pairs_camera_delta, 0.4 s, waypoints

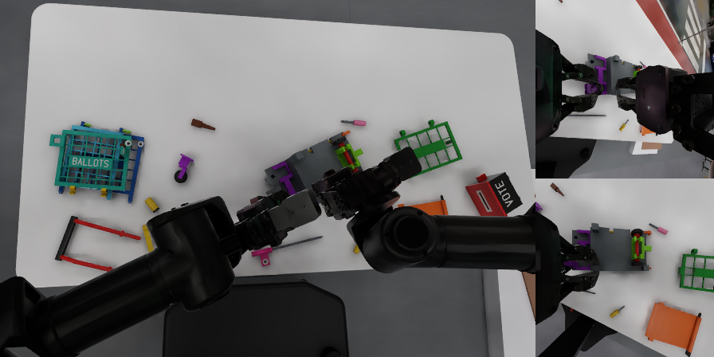R 115 43 826, -13 11 99, 45 89 -4, 16. L 48 59 809, 42 -15 90, 42 91 -5, 21. Camera 843, 18 -16 -97

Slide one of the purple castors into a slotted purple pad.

R: position x=-1 y=+2 z=-1 rotation rx=-0.1 ry=-0.3 rz=-0.4 grip=-16 | L: position x=+8 y=-3 z=+6 rotation rx=+0.0 ry=-0.1 rz=+0.1 grip=-21
